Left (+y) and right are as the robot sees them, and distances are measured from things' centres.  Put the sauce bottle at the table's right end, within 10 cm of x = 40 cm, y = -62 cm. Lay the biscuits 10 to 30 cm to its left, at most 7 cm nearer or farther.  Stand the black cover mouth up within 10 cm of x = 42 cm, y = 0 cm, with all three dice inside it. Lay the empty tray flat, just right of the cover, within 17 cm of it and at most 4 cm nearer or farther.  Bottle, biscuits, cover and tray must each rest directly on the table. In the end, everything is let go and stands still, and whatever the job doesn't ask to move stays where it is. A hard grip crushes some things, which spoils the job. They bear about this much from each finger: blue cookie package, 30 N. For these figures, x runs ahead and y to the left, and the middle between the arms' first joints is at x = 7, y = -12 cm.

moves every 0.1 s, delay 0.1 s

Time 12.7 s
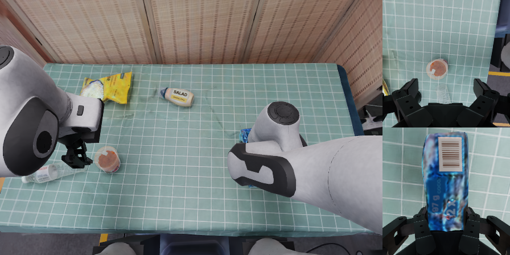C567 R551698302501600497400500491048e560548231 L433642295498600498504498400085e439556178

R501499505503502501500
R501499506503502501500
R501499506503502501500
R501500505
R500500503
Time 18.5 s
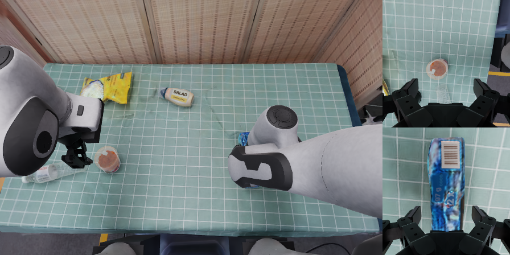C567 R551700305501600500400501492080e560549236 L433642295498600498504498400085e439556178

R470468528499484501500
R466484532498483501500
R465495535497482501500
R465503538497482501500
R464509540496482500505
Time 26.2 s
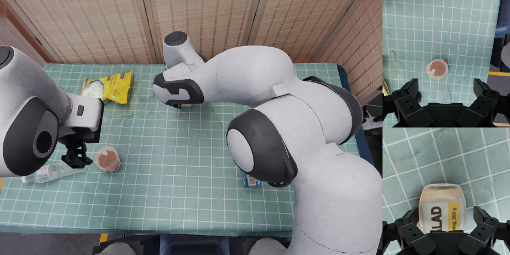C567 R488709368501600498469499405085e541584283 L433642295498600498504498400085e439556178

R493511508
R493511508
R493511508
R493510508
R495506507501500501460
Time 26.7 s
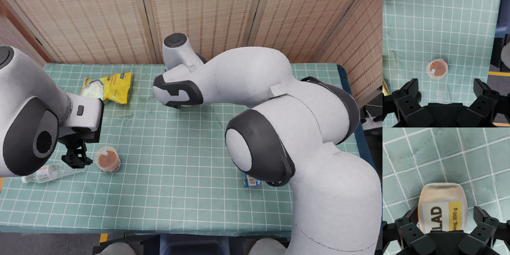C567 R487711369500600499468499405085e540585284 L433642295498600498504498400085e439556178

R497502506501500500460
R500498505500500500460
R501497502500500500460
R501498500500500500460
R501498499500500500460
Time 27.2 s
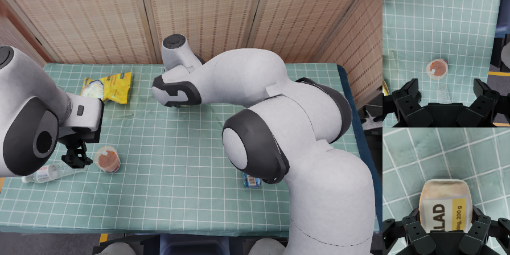C567 R486712371500600500468500405070e540587285 L433642295498600498504498400085e439556178

R501498498500500500460
R501498498
R501498498
R501498498
R501498498
R501498498
R501498498
R501498498
R501498498
R501498498
R501498498
R501498498
R501498498
R501498499
R501498499
hold
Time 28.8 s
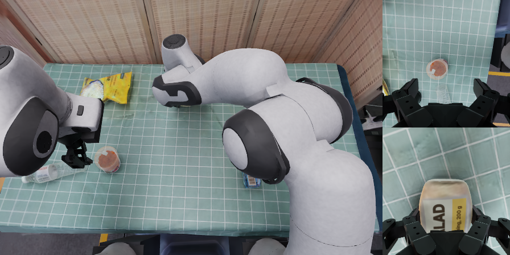C567 R486712370500600500468500405070e540587285 L433642295498600498504498400085e439556178

hold
hold
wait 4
R499488501
R499476501
R502457499499495500490
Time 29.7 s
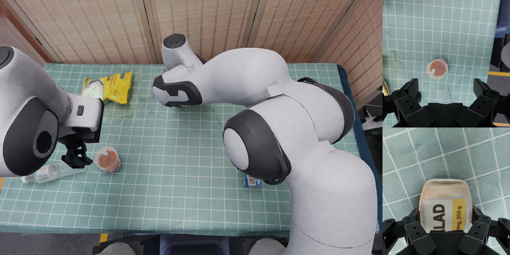C567 R486711371500600501468501405070e540586284 L433642295498600498504498400085e439556178

R505442495499491500490
R520442485498483500490
R535447476498477500490
R546467469497476500490
R550483466496477500490
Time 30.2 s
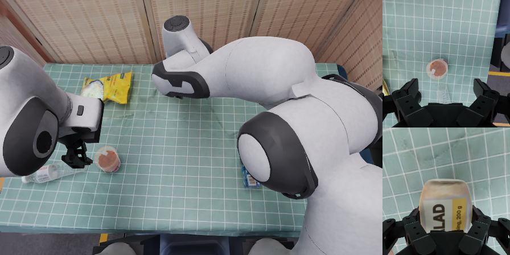C567 R491693371500600503482503402070e545576278 L433642295498600498504498400085e439556178

R547495466496479500490
R542500468497479502490
R538501470498479503490
R536499472499480503490
R536498473499480503490
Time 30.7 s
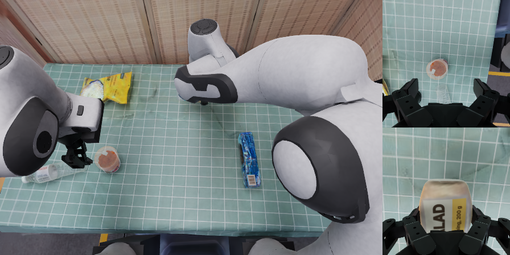C567 R511691361503600500507500400070e553567270 L433642295498600498504498400085e439556178

R537496473499480503490
R536496474500480503490
R536496475500480503490
R537496475500480503490
R536496476500480503490
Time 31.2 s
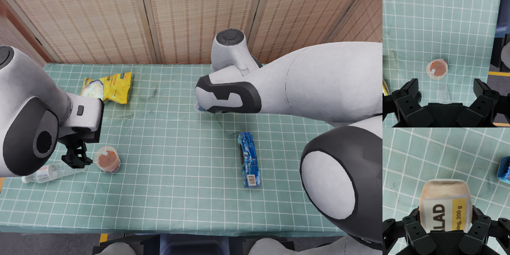C567 R527692353503600500530499405070e559561263 L433642295498600498504498400085e439556178

R536496476500480503490
R537496476500480503490
R535496477500480503490
R536496478500480503490
R536496478500480503490
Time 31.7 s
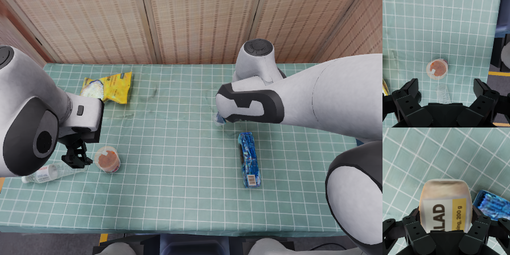C567 R543692345502600499552498415070e563557256 L433642295498600498504498400085e439556178

R536496480500480503490
R536496480501480503490
R537496480501480503490
R536496481501480502490
R537496480501480502490
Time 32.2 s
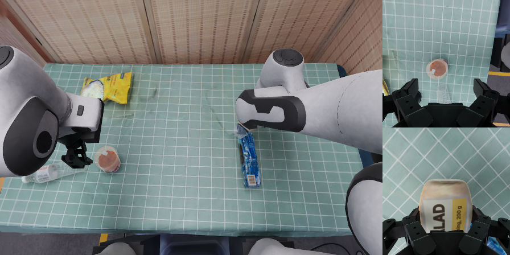C567 R559692337502600499571498429070e566554250 L433642295498600498504498400085e439556178

R538496481501480502490
R538496482501481502490
R539496482501481502490
R540496482502480502490
R539497483502480502490
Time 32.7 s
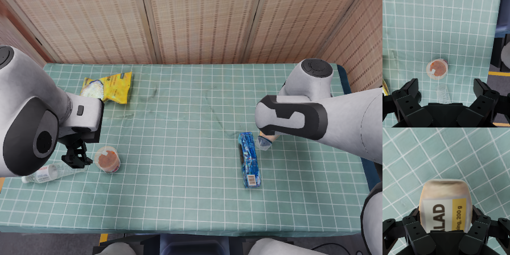C567 R575692329502600498585498448070e567552244 L433642295498600498504498400085e439556178

R540497483502480502490
R540497483501480502490
R539497484501481502490
R540497484502480502490
R540498484502480502490
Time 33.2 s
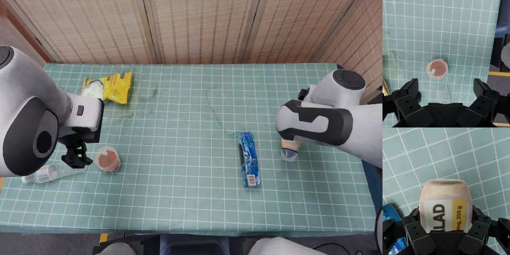C567 R593693321502600498596498472070e569551240 L433642295498600498504498400085e439556178

R540498484502480502490
R538507485501480502490
R536515487502480502490
R532521490502481502490
R522529495501485502490
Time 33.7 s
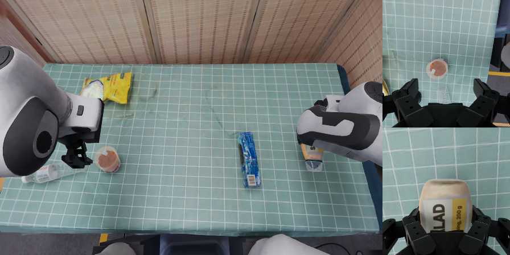C567 R606694314502600499600498493070e572551239 L433642295498600498504498400085e439556178

R514533501500489502490
R508534505500491502490
R506531507500493501490
R507527508500494501490
R508519508500495501490
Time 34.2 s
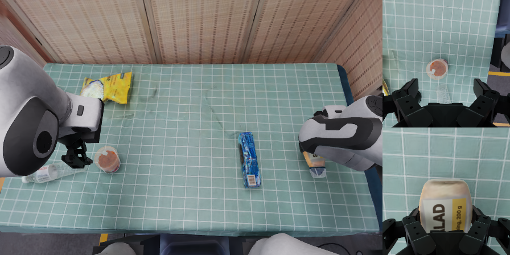C567 R609704311500600499600500503070e578553244 L433642295498600498504498400085e439556178

R508516509500496501490
R508514510501497500490
R508514510
R508515510
R507516509
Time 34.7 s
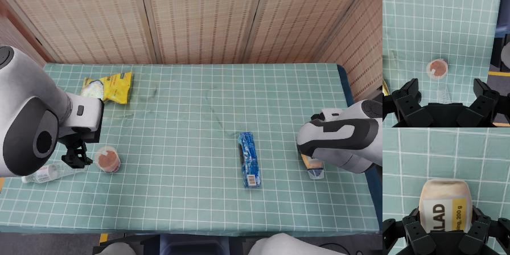C567 R610707311500600500600500505070e580555247 L433642295498600498504498400085e439556178

R507515509
R507513510
R507510510
R507508511
R506506510
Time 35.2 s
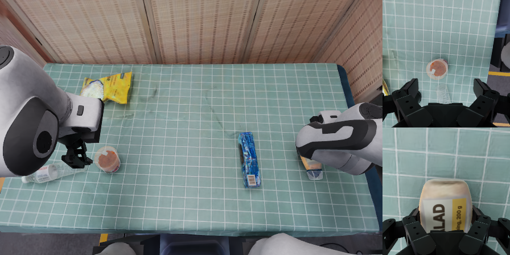C567 R610710310500600500600500505070e582556249 L433642295498600498504498400085e439556178

R506506510
R506506510
R505506509500499500515
R503505507500499500515
R501504504500499500515
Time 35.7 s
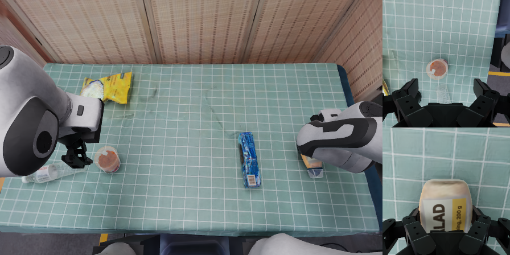C567 R611711313500600500600500506076e583557251 L433642295498600498504498400085e439556178

R500502501500499500509
hold
R499500497
R499500497
R499499498
R499499498
R499499498
R499499498
R499499498
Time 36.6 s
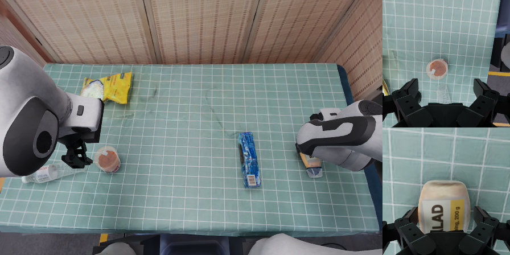C567 R611711313500600500600500507085e583558252 L433642295498600498504498400085e439556178

R499499498
R499499498
hold
hold
hold
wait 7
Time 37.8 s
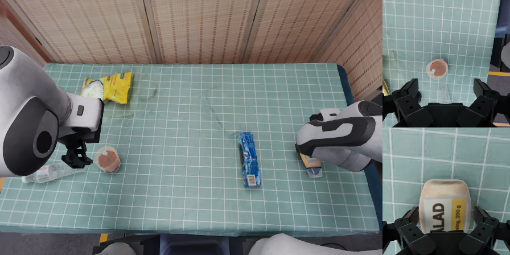C567 R611711313500600500600500507085e583557252 L433642295498600498504498400085e439556178

hold
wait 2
R500486500 L494505504500494500500
R500471500 L488509509500488500500
R500464500 L486511511500486500500
R496455499499502502500 L482515516501483500500
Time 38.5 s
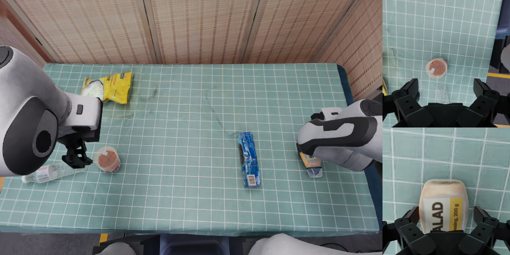C567 R612708314501600501600499507085e581556250 L432643295498600498510498400085e440556179

R491451498498504503500 L480518519501481500500
R489455497498505503500 L481517519501482500500
R486461497498512505500 L478519521501479500500
R483467498497518507500 L476520523501476500500
R479473499496524509500 L473521526501473500500
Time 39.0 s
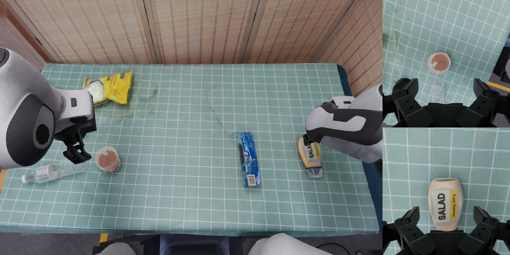C567 R611693314499600500600501501085e573551239 L425648299499600498531499405085e442553186

R476476502496527509500 L472522527501472500500
R474477505495528510500 L472522529501472500500
R471478508494529510500 L472523530500472500500
R469480509494529510500 L472523530500472500500
R468482511493528510500 L472523531500471500500
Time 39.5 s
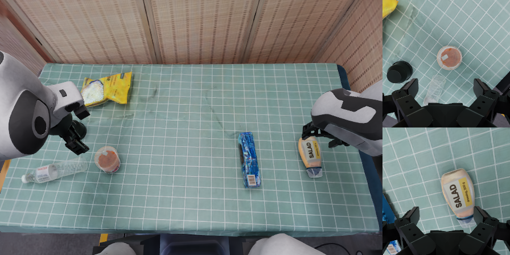C567 R604685313489599497595509469085e568549233 L415656305499600499561500421085e442549197

R467484511493528510500 L472523531501471500500
R467485511492528510500 L473523532501471500500
R466485511491528509500 L473523531501472500500
R466485510491528509500 L473524531501472500500
R466484511490528509500 L472524532501472500500
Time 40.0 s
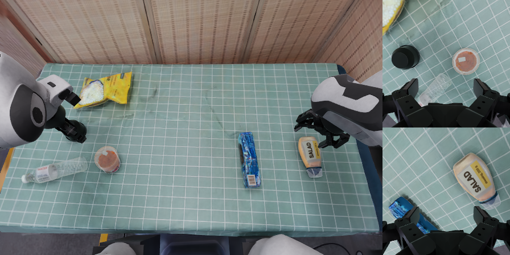C567 R594680315479598495578513439085e566548231 L405663313499600499585500447085e439548212

R465484510490528509500 L472524532500471500500
R466483511489528509500 L472524532500471500500
R466483511489528509500 L472525532501472500500
R465483511488527509500 L471525532501472500500
R465483511487527509500 L471526531501472500500
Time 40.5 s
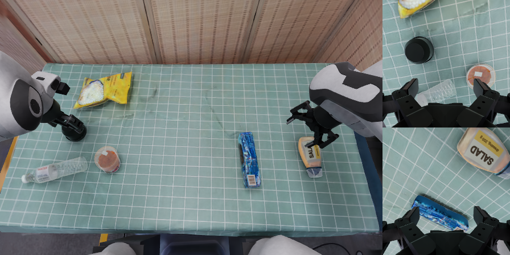C567 R584676316469595492553510416085e565548230 L396671320499600499598500480085e433548225

R465483511487527509500 L470526531501472500500
R465483511487526509500 L470525531501472500500
R473487509490519507500 L477519526501479500500
R475487508490517507500 L478518524501481500500
R477488508490516506500 L480516523501482500500
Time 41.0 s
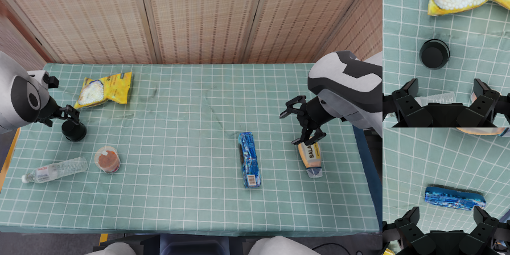C567 R575672318460591490526501403085e564548231 L387678327500600498599501511085e428551237

R477488508490516506500 L481515522502483500500
R480489509492512506500 L484513519502487500500
R480490509493511506500 L486512517502488500500
R481491508493510505500 L487511515502489499500
R482491508493509505500 L488510515502490499500
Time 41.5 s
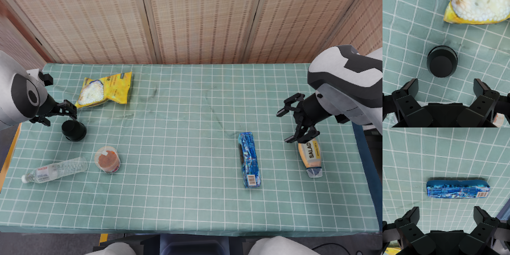C567 R570670318456589489511493401085e564548231 L382682331499600498596501527085e424554243

R482492508494509505500 L488509515502491499500
R483492508494508505500 L489509515502491500500
R483492508494508505500 L489509515502491500500
R484492508494507505500 L490509514502492500500
R486493508495506504500 L492507512501494500500
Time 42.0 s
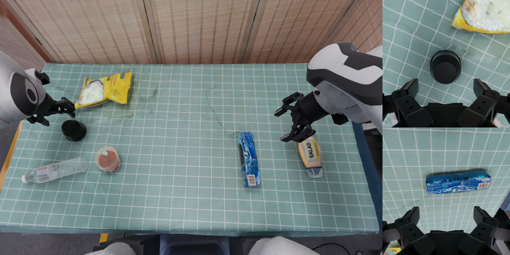C567 R567668319453588488502488401085e564548231 L379684333500600499593501536085e423555246

R488494507496504504500 L494506510501496499500
R489495507497503504500 L496504509502497499500
R489495507498502504500 L497504508
R490495507498502504500 L497503508
R492496506498501503500 L497503508
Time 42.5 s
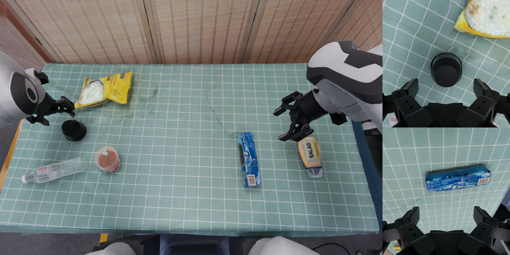C567 R566667319451587488499486401085e564548231 L378685334500600499592500539085e422556247

R495498505 L496503507
R498501504 L497503505
R499502502 L498502503
R500502501
hold
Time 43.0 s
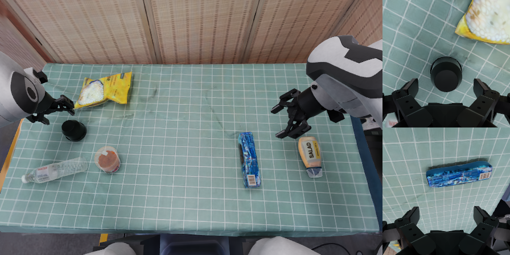C567 R564667321449585487499484401085e564549232 L377686336501600500591499541085e421557249

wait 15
R500501498
R500501498
R500501498
R500501498
R500501498 L501500498
L503508493
L506515488
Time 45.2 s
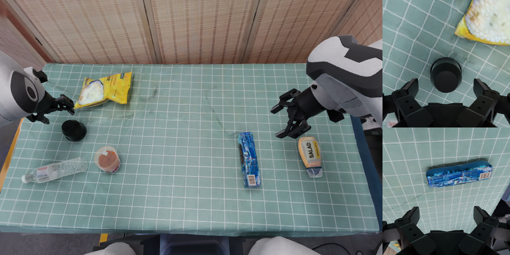C567 R564667321449585487499484401085e564549232 L377686336501600500591499541085e421557249

L506528488
L505535490
L503534495
L501534499
L500531503
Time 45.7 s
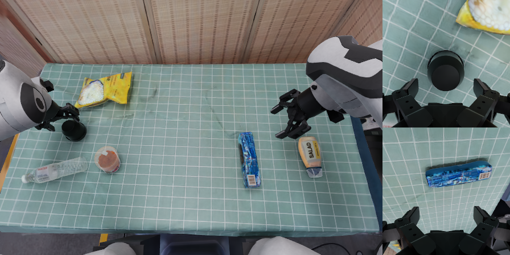C567 R564667320449585487499484401085e564549232 L379694332501600500591499540085e421558250

L499527505
L499524505
L498521505
L498518505
L498517505
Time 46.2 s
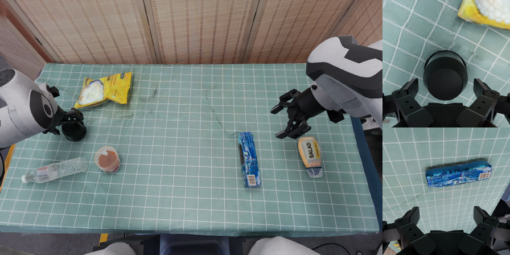C567 R564667320449585487499484401085e564549232 L380701331501600500591499540085e419560254

L498517506
L498517506
L498515506
L498512506
L498509506
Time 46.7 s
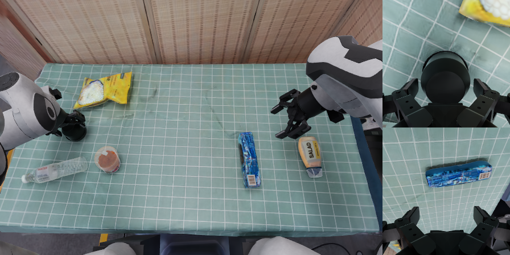C567 R564667320449585487499484401085e564549232 L380704331501600500591499540085e418562256

L498507506
L498507507
L498507506
L498505505
L499503504499500500460
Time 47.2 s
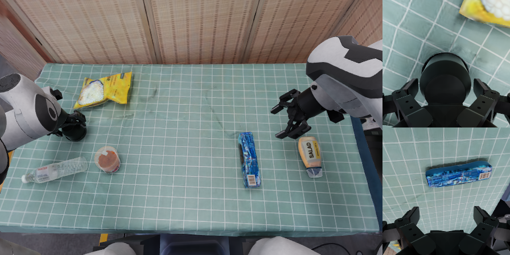C567 R564667320449585487499484401085e564549232 L379706332501600500591499540085e418563257

L499501503499500501460
L500499502500500501460
L500499500499500500460
L500500498499500500460
L499500497499500500460
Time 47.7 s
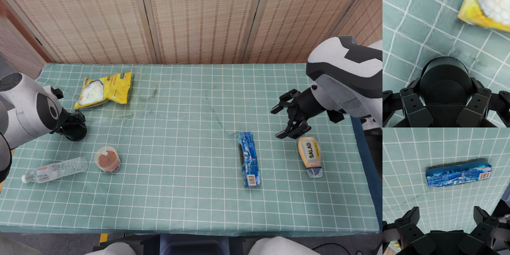C567 R564667320449585487499484401085e564549232 L379706333501600500592499540070e417563258

L499499497499500500460
L499499497
L499499497
L500499498
L500499498
L500499498
L501499498
